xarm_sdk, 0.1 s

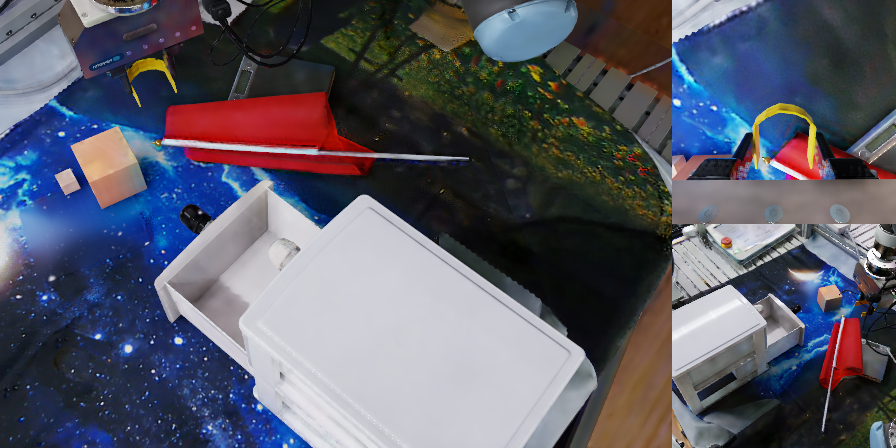R 426 -201 61, 0 0 -100, -92 40 0, 50. Camera 775 327 754, -41 -28 -87, -61 79 4
arm.set_servo_cartesian([426.3, -201.2, 61.2, 179.9, 0.1, -113.4])
arm.set_gripper_position(391)

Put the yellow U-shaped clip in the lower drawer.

arm.set_servo_cartesian([426.7, -196.7, 74.0, 179.9, 0.2, -113.5])
arm.set_gripper_position(302)
